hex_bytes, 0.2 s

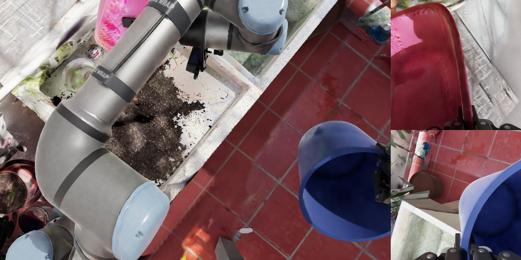R 334 527 47, 16 89 43, -31 46 -83, 12. L -141 585 331, -98 9 16, -18 -52 -84, 10. Camera 960, 0 99 16, 100 0 0

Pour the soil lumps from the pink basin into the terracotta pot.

800800800800800800FFF8108037E98007E67FBFF2
